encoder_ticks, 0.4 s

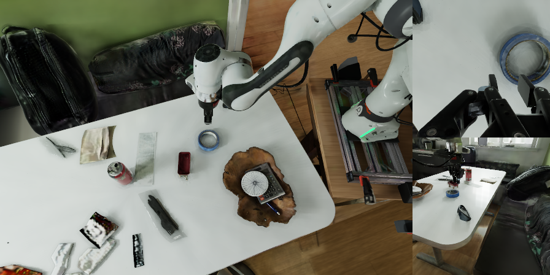R joints 2 32 2 -104 -2 137 4, 647 40 116, -2 -1 -100, -2 100 -1, 33. Camera 630 518 878, 3 -45 -89, -100 -6 0
2065,2413,2076,869,2027,3603,2089,33

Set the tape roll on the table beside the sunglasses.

2068,2451,2079,915,2037,3605,2105,34
